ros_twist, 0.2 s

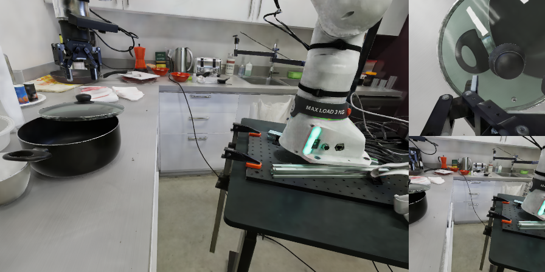R 698 9 204, -6 10 -99, 25 97 8, 76. Camera 175 568 359, 18 -88 -44, -97 -23 7

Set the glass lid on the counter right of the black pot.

twist: {linear: {x: -0.010, y: 0.017, z: -0.003}, angular: {x: 0.02, y: 0.02, z: 0.00}}
gripper: {position: 0.088}
